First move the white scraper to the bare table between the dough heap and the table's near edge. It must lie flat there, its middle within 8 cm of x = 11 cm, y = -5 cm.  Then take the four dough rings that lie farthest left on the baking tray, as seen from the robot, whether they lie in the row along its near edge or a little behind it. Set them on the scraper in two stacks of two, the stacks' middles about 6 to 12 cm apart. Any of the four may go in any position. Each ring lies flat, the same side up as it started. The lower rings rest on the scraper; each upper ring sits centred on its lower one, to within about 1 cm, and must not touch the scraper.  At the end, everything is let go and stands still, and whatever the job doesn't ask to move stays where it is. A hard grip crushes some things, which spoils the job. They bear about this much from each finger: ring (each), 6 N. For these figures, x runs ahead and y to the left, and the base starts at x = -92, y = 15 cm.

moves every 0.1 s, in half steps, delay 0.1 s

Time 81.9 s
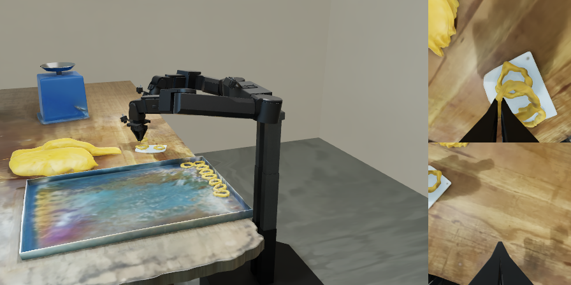C520 R412652783462587469437500578000e473616863 L413673723500600501550500586004e474601676

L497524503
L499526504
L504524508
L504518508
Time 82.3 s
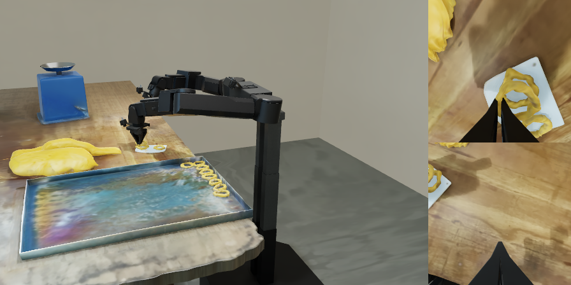C520 R412652783462587469437500578000e473616863 L412675722499600500550500587004e473601678

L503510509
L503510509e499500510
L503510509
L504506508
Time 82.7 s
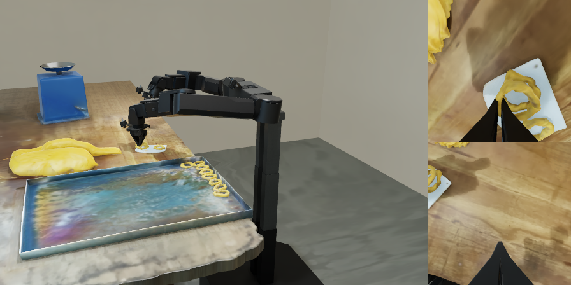C520 R412652783462587469437500578000e473616863 L413677723500600500550500587004e473602678

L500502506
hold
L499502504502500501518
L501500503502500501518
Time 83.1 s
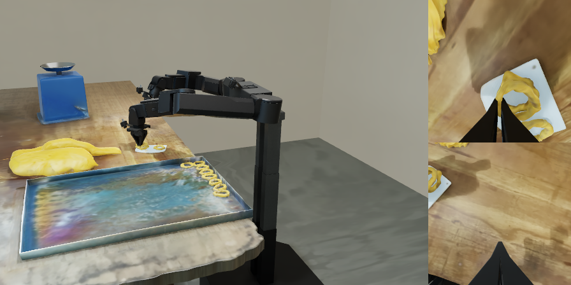C520 R412652783462587469437500578000e473616863 L412677723499600500550500586011e473602679

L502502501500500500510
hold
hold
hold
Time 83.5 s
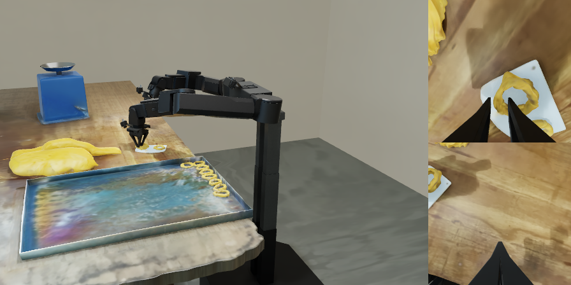C520 R412652783462587469437500578000e473616863 L412677723499600500550500586020e473601679

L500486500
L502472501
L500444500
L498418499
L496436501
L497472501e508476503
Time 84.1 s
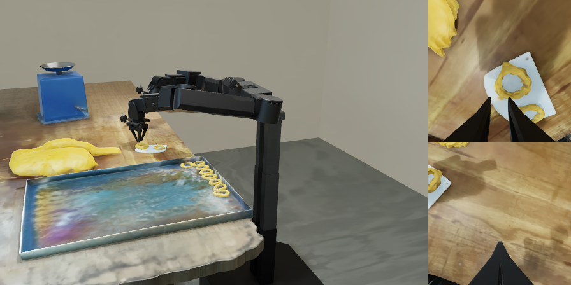C520 R412652783462587469437500578000e473616863 L412666724498600499550501586020e474597679

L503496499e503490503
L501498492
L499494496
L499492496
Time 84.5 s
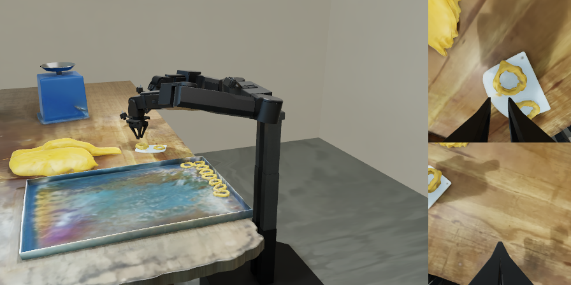C520 R412652783462587469437500578000e473616863 L413666724500600501550499586020e474595680

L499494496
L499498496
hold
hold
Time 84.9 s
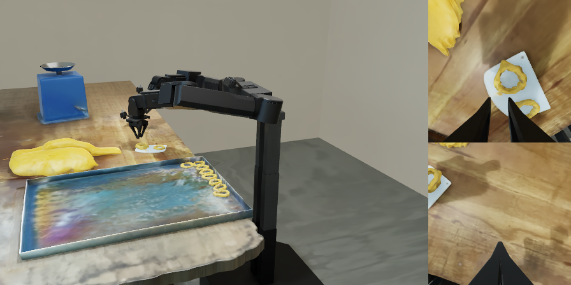C520 R412652783462587469437500578000e473616863 L413666724499600500551500586020e475595679

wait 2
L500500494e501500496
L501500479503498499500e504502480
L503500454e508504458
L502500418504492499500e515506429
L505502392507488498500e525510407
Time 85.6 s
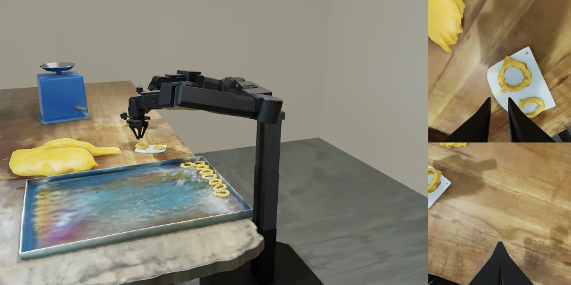C520 R412652783462587469437500578000e473616863 L413666717499600500550500586020e477595673

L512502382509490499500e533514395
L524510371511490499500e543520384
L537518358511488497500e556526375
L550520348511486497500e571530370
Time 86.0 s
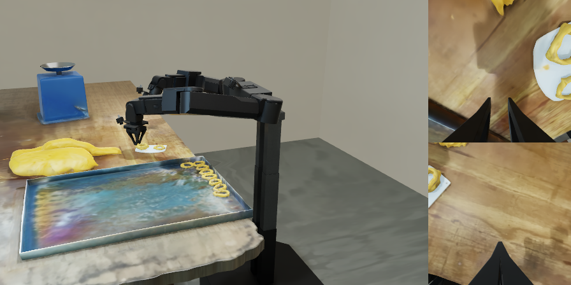C520 R412652783462587469437500578000e473616864 L416665691499600505545496589020e486596652

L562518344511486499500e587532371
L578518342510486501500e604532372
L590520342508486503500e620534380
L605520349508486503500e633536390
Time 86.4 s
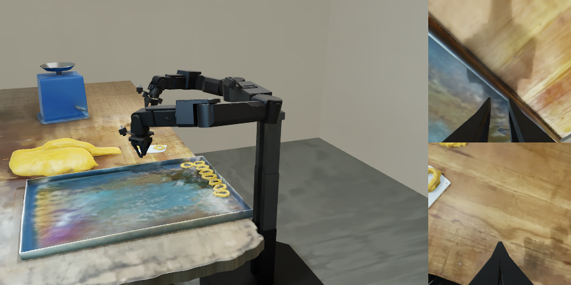C520 R412652783462587469437500578000e473616864 L430667658496599509536493593020e506601628

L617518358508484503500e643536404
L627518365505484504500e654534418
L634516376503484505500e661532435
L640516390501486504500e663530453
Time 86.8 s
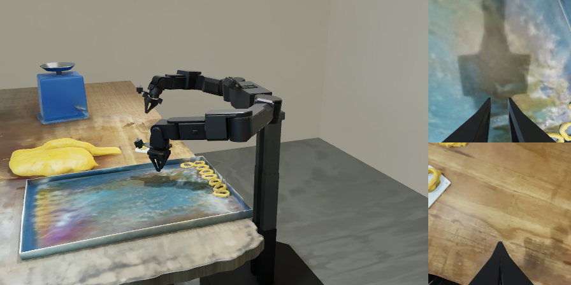C520 R412652783462587469437500578000e473616864 L454669629491599511526492596020e535607611

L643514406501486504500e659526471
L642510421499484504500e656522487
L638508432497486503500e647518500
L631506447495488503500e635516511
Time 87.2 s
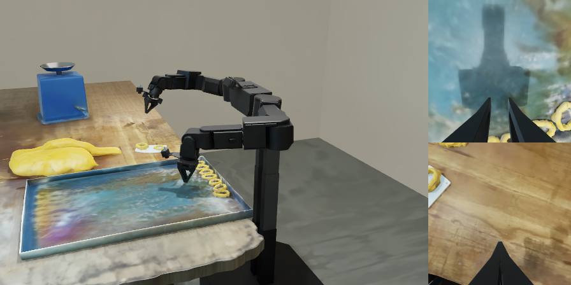C520 R412652783462587469437500578000e473616864 L482670611486599508517495598020e566611607

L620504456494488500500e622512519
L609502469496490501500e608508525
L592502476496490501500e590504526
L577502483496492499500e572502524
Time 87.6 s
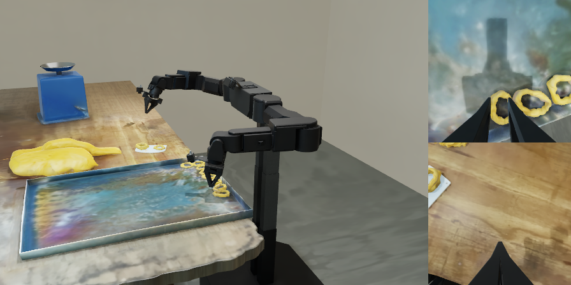C520 R412652783462587469437500578000e473616864 L504671603485599503510498600020e587613610

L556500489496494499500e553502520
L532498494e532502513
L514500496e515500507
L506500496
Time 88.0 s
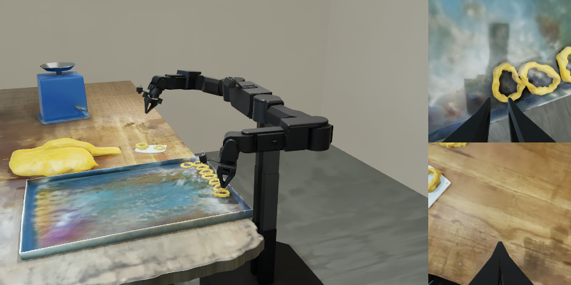C520 R412652783462587469437500578000e473616863 L511670602485599501508500600020e595613613

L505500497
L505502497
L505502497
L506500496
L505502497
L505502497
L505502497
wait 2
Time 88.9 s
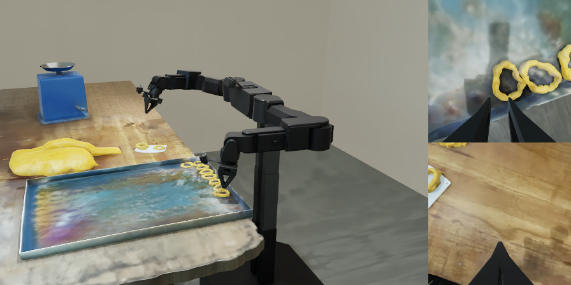C520 R412652783462587469437500578000e473616863 L512671602486599501507500600020e596613613

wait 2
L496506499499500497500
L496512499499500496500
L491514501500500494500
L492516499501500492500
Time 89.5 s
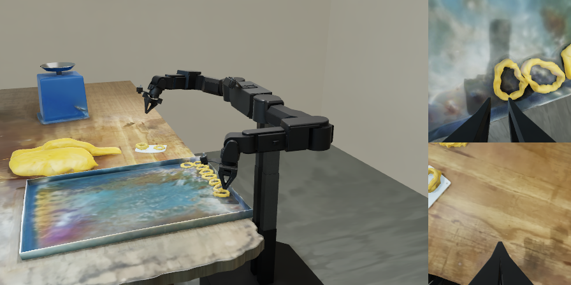C520 R412652783462587469437500578000e473616863 L512672601487599500506501600020e595613613

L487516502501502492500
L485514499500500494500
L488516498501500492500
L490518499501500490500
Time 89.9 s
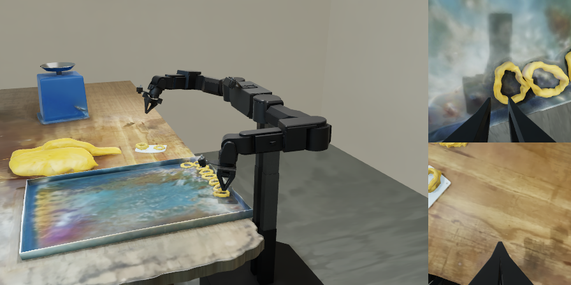C520 R412652783462587469437500578000e473616863 L511673601491600500506501600020e592613612

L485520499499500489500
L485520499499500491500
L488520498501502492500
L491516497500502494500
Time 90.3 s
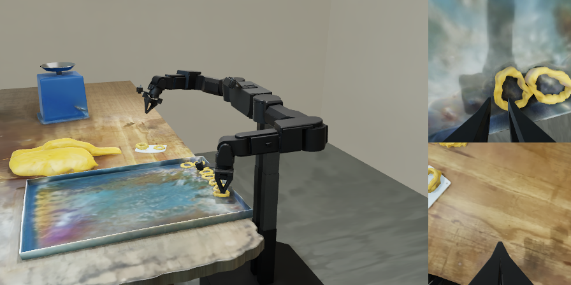C520 R412652783462587469437500578000e473616863 L510676601496600499506501600020e589613611

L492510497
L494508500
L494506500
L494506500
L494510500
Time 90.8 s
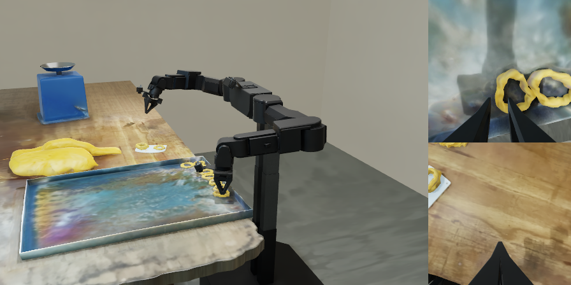C520 R412652783462587469437500578000e473616863 L510677601497600499506501600020e588613610

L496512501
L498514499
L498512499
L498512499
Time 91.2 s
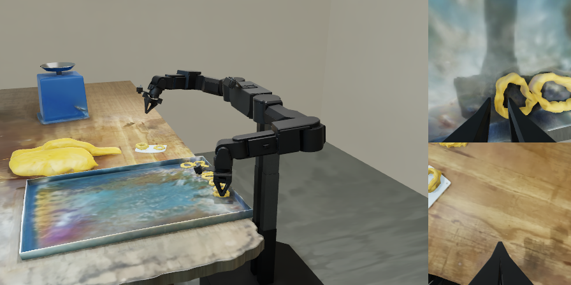C520 R412652783462587469437500578000e473616863 L510679601498600499506501600020e587613610

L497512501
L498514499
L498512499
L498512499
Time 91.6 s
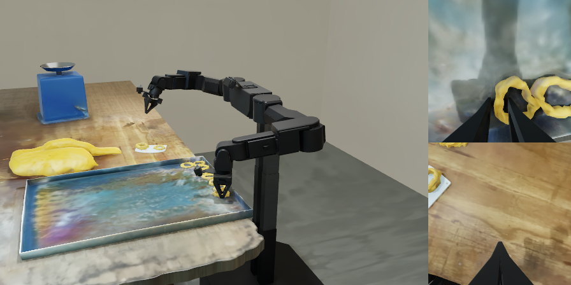C520 R412652783462587469437500578000e473616863 L509680601498600499506501600020e587613610

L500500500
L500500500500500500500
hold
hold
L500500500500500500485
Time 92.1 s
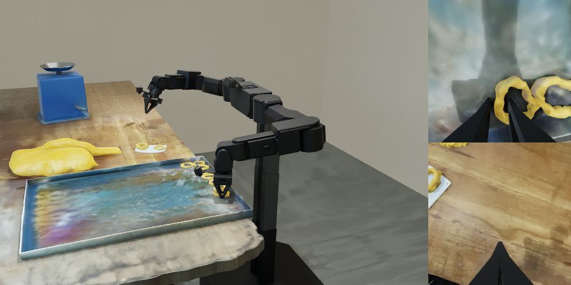C520 R412652783462587469437500578000e473616863 L509680601497600499506501600021e587613610

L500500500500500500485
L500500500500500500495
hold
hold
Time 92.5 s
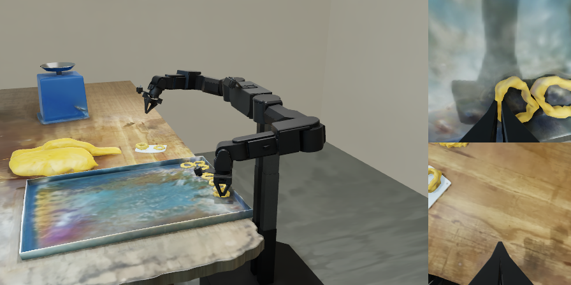C520 R412652783462587469437500578000e473616863 L510680601498600499506501600004e587613610

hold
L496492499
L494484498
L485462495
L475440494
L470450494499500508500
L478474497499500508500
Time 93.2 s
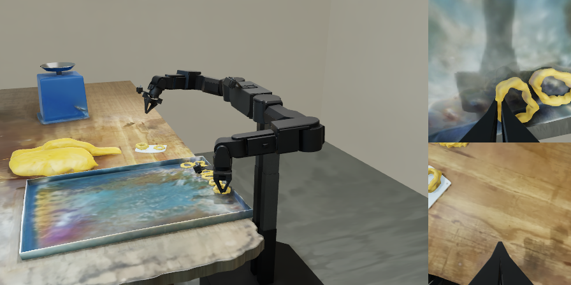C520 R412652783462587469437500578000e473616863 L508674600499600499506501600004e586613610

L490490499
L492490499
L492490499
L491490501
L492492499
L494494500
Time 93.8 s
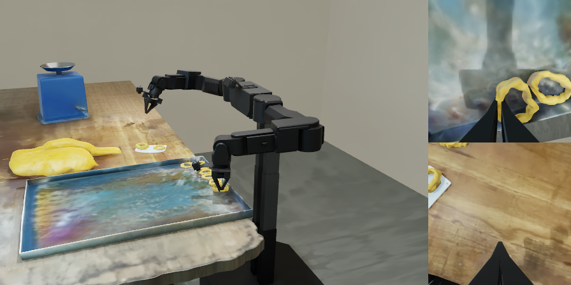C520 R412652783462587469437500578000e473616863 L508674600499600499506501600004e586613610

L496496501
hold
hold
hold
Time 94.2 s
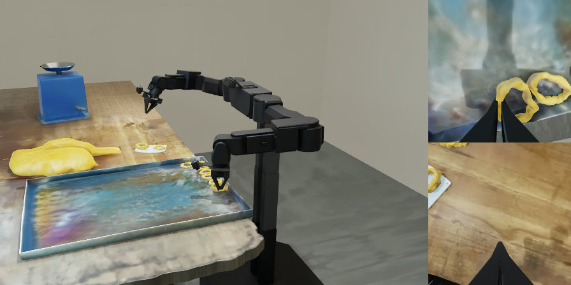C520 R412652783462587469437500578000e473616863 L507673600498600499506501600003e585613609

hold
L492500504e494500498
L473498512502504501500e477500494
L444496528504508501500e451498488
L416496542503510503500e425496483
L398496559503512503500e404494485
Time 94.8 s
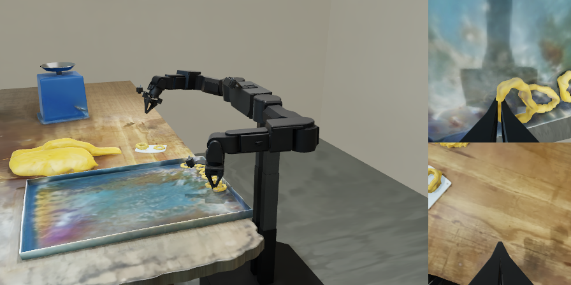C520 R412652783462587469437500577000e472616863 L497671604495600501509500600003e576612608

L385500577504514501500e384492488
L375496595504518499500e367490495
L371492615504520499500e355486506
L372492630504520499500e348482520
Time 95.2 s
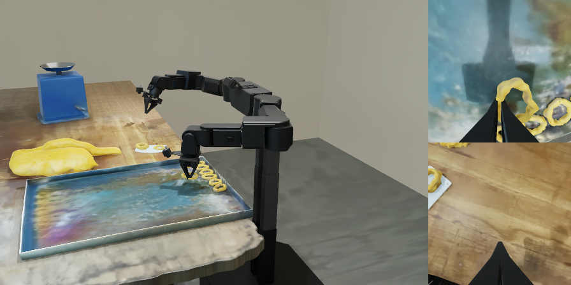C520 R412652783462587469437500577000e472616863 L471669624493600505519496598003e551610608

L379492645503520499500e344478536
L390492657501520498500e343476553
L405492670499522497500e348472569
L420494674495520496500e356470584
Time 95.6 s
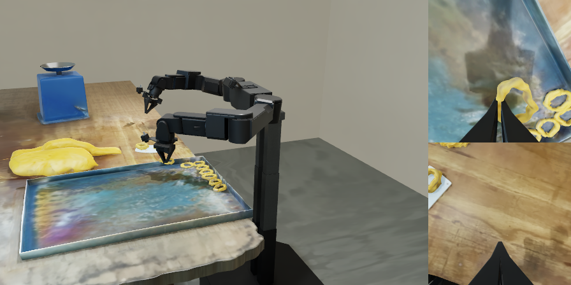C520 R412652783462587469437500577000e472616863 L447666657494599509533493594003e520605617

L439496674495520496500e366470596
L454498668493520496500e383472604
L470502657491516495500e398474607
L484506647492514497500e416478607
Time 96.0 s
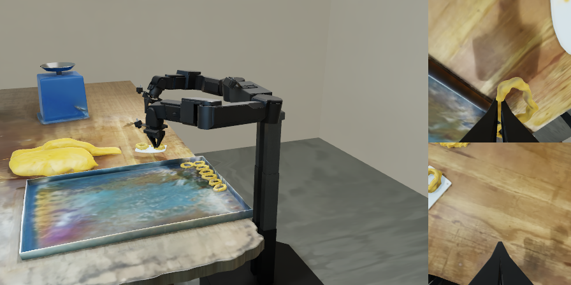C520 R412652783462587469437500577000e472616863 L437664693498600507544495590003e496600637

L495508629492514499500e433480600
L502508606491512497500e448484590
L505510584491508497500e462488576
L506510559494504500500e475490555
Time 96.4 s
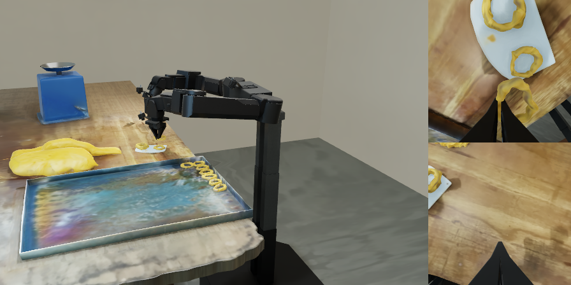C520 R412652783462587469437500577000e473616863 L437664718499600502552498586003e483596655

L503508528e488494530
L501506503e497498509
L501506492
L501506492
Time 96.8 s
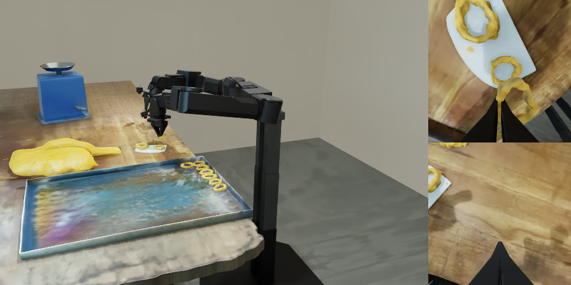C520 R412652783462587469437500578000e473616863 L437665723499600501553499585003e481595660

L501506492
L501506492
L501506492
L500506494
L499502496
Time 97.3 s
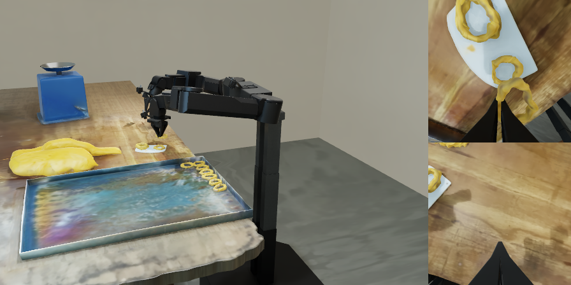C520 R412652783462587469437500578000e473616863 L437665722499600501553500585003e481595661

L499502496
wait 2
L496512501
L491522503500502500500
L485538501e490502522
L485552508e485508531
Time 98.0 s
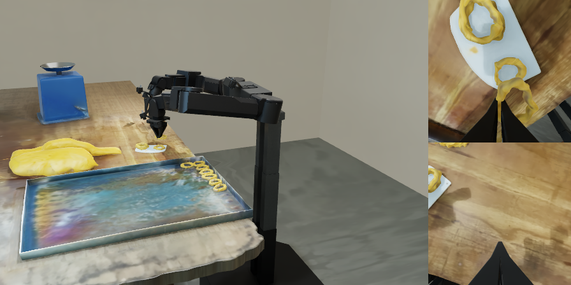C520 R412652783462587469437500578000e473616863 L435668722498600502552499585003e480595662

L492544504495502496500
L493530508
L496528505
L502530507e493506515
